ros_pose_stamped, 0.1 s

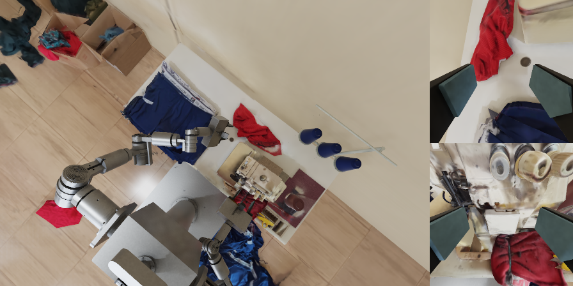R 352 -186 140, 89 0 -46, 1 -100 0, 82. L 563 97 102, 48 -38 -79, -87 -21 -44, 66. Camera 369 26 1308, 9 7 -99, 63 -78 0
right_pose: {position: {x: 0.3520, y: -0.1864, z: 0.1399}, orientation: {x: -0.856, y: -0.002, z: -0.518, w: 0.001}}
right_gripper: {position: 0.0820}
left_pose: {position: {x: 0.5628, y: 0.0967, z: 0.1017}, orientation: {x: -0.705, y: 0.630, z: -0.324, w: 0.022}}
left_gripper: {position: 0.0662}

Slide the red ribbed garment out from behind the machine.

right_pose: {position: {x: 0.3520, y: -0.1863, z: 0.1404}, orientation: {x: -0.855, y: -0.003, z: -0.519, w: 0.000}}
left_pose: {position: {x: 0.5679, y: 0.0879, z: 0.0977}, orientation: {x: -0.689, y: 0.643, z: -0.334, w: 0.027}}
left_gripper: {position: 0.0666}
